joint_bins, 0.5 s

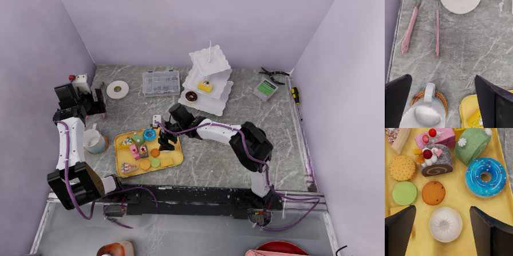R joints 52 114 74 -4 -39 -26, 229 136 77, -14 83 -53, 99 13 -6, 73. L joints 24 72 60 -28 12 9, 334 420 192, 77 12 -63, 16 -99 1, 82. Camera -161 -13 972, 46 1 -89, 4 -100 1

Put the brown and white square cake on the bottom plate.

137 138 133 134 124 125 206 128 128 128 129 128 129 232
